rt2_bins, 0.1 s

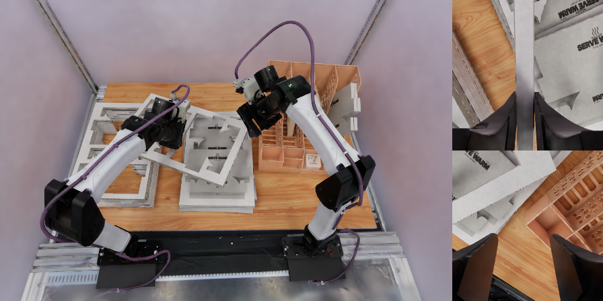R 334 -123 240, 32 32 -89, 65 -76 -4, 56. L 334 142 173, 52 -25 -81, -40 -92 3, 13. Camera -139 5 936, 49 -3 -87, -4 -100 2

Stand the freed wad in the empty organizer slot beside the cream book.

0 125 128 128 128 128 137 81 128 132 128 128 128 143 255
